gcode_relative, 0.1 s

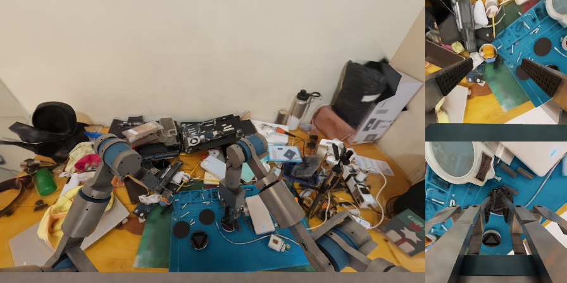R 394 -57 54, 0 0 -100, -77 -63 0, 20. L 454 209 120, 22 -14 -97, -50 -87 1, 93. Base. Camera 50 2 766, 74 1 -67, 0 -100 -1

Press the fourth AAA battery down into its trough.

T1 G91 G1 X0.6 Y2.2 Z-0.9 A0.1 B0.2 C-2.8 S20.7
